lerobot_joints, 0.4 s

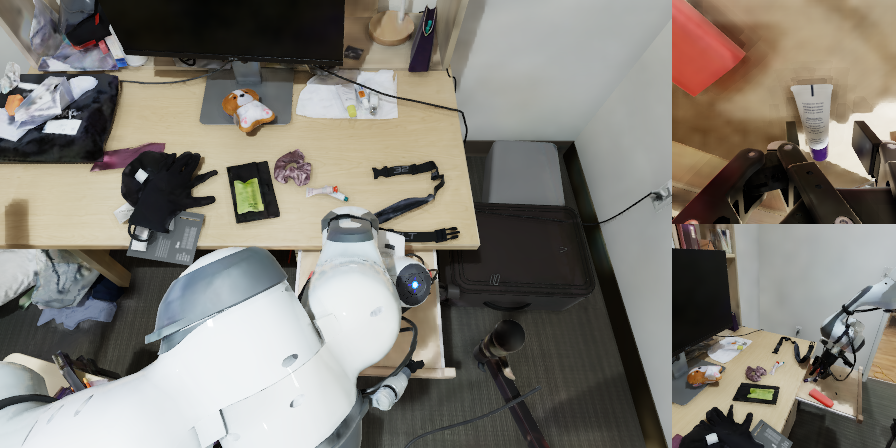R joints -64 56 28 -113 26 165 -122, 506 -277 -42, 34 33 -88, -77 64 -5, 44. Camera 136 -326 928, 43 11 -89, 25 -97 0
{"j1.pos": -63.6, "j2.pos": 56.2, "j3.pos": 28.1, "j4.pos": -113.3, "j5.pos": 25.9, "j6.pos": 164.9, "j7.pos": -122.3, "grip.pos": 50}

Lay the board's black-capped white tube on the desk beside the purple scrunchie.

{"j1.pos": -62.6, "j2.pos": 57.5, "j3.pos": 27.5, "j4.pos": -111.9, "j5.pos": 25.6, "j6.pos": 165.2, "j7.pos": -122.0, "grip.pos": 51}
